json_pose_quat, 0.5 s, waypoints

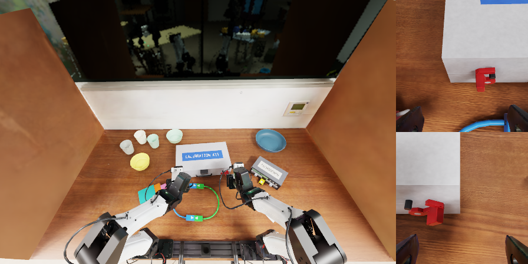R 325 -163 80, 74 5 -67, 8 -100 1, 66. L 294 144 94, 74 7 -67, 9 -100 0, 66. Camera -75 20 878, 68 2 -74, 1 -100 -2
{"right": {"position": [0.325, -0.163, 0.080], "rotation": [0.010, -0.914, -0.038, -0.404], "gripper": 0.066}, "left": {"position": [0.294, 0.144, 0.094], "rotation": [0.020, -0.913, -0.040, -0.406], "gripper": 0.066}}

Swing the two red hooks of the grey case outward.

{"right": {"rotation": [0.011, -0.914, -0.038, -0.404], "gripper": 0.065}, "left": {"position": [0.310, 0.144, 0.075], "rotation": [0.018, -0.912, -0.038, -0.407], "gripper": 0.065}}
